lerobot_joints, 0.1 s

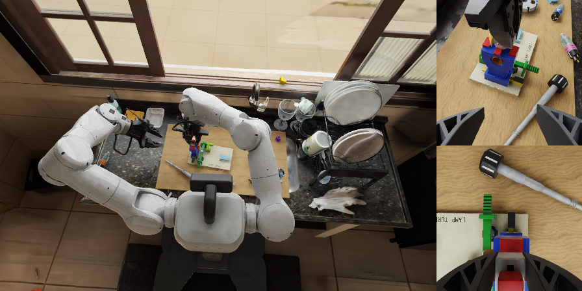R joints 25 -103 -40 -57 55 -33 79, 386 115 163, -26 2 -97, 12 99 -2, 22. L joints 108 48 -75 -100 -91 -16 -64, 358 261 219, 7 -70 -71, -97 -21 11, 56. Camera -178 -25 1209, 47 2 -88, 6 -100 1
{"right_j1.pos": 25.0, "right_j2.pos": -103.2, "right_j3.pos": -39.9, "right_j4.pos": -56.6, "right_j5.pos": 54.8, "right_j6.pos": -33.0, "right_j7.pos": 79.0, "right_grip.pos": 24, "left_j1.pos": 107.9, "left_j2.pos": 47.6, "left_j3.pos": -75.2, "left_j4.pos": -100.1, "left_j5.pos": -91.5, "left_j6.pos": -15.7, "left_j7.pos": -64.2, "left_grip.pos": 62}

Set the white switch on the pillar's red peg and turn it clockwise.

{"right_j1.pos": 24.5, "right_j2.pos": -103.3, "right_j3.pos": -40.2, "right_j4.pos": -56.7, "right_j5.pos": 54.3, "right_j6.pos": -32.9, "right_j7.pos": 78.2, "right_grip.pos": 0, "left_j1.pos": 107.9, "left_j2.pos": 47.6, "left_j3.pos": -75.2, "left_j4.pos": -100.1, "left_j5.pos": -91.4, "left_j6.pos": -15.7, "left_j7.pos": -64.2, "left_grip.pos": 63}
